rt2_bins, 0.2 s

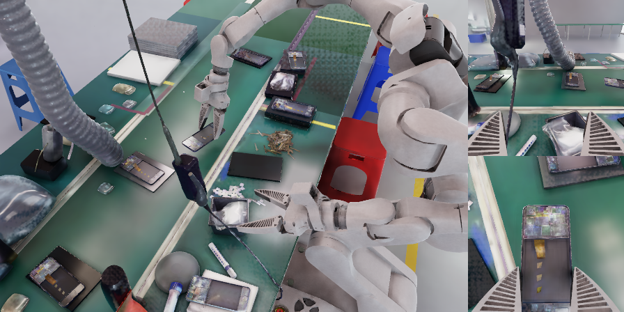R 587 -119 79, 10 27 -96, 93 -35 0, 72. L 281 256 201, 93 -1 -38, -1 -100 0, 119. Camera 88 835 1020, 27 -65 -71, -92 -38 0

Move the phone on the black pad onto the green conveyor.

0 134 125 128 128 128 99 125 128 128 128 128 128 128 3
